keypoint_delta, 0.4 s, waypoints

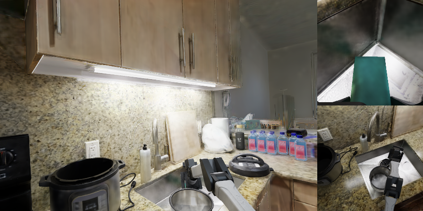R 186 547 1000, 5 61 79, 100 -1 -5, 74. Camera 576, 0 -1 100, 100 4 0

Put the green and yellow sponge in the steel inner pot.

R500502499505500500496500501
